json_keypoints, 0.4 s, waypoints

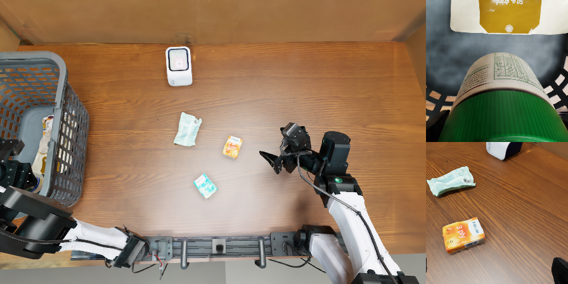R 288 -160 150, 62 62 -48, 71 -71 0, 96. L 188 544 174, -2 -2 -100, 1 -100 2, 67. Camera 37 40 896, 32 -3 -95, -3 -100 2
{"right": {"points": [213.3, -234.6, 207.9, 246.5, -119.1, 150.2, 328.8, -201.2, 150.2]}, "left": {"points": [190.1, 546.3, 294.4, 188.4, 500.8, 175.0, 187.2, 588.2, 173.7]}}

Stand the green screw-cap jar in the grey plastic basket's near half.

{"right": {"points": [213.3, -234.6, 207.7, 246.1, -118.7, 150.0, 329.1, -201.5, 150.0]}, "left": {"points": [185.6, 552.2, 293.4, 184.4, 509.5, 173.9, 183.0, 591.7, 172.9]}}
